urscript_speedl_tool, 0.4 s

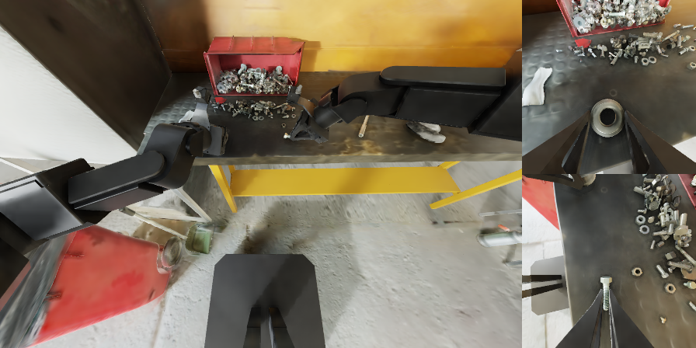R 95 351 329, -56 82 13, 21 -1 98, 8. L -124 347 326, 18 67 72, 97 0 -24, 49. Base. Camera 371, 0 87 50, 100 0 0

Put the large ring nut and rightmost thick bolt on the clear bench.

speedl(in_tool([-0.008, -0.006, 0.004, 0.01, 0.00, 0.01]), a=5) # right
rq_move(255) # right
speedl(in_tool([-0.013, -0.004, 0.009, 0.01, -0.04, -0.01]), a=5) # left
rq_move(168) # left
set_base([0.000, 0.000, 0.000])
